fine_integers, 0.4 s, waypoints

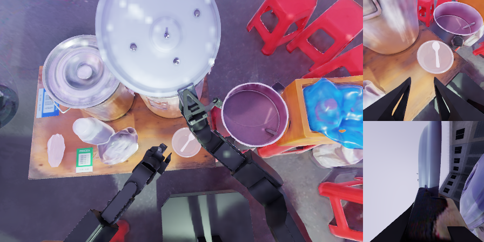R 599 107 442, 68 30 66, 61 27 -75, 28. L 448 204 142, 53 -46 -71, -65 -76 0, 48. Camera 358 131 1068, 23 -1 -97, -8 -100 -1
59908,10675,44220,-7454,4871,-10824,2849,44760,20363,14199,25200,-9233,10320,4796

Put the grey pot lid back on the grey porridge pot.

59353,10282,46638,-7016,4534,-10807,0,44752,20368,14203,25246,-9199,10245,4732
